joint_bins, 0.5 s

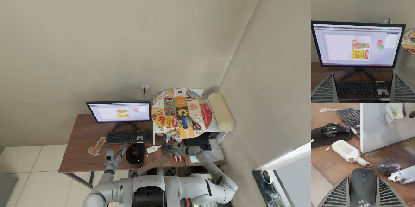R joints -93 -54 -23 -95 22 -7 38, 430 -147 29, 36 68 -64, 88 -47 0, 58. L joints 157 11 -13 -168 -20 26 8, 364 247 328, 93 -3 -37, -2 -100 3, 119. Camera -126 -26 1398, 63 -3 -77, -5 -100 -1

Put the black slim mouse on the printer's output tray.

113 111 147 101 143 113 126 87 128 128 128 128 128 128 128 253
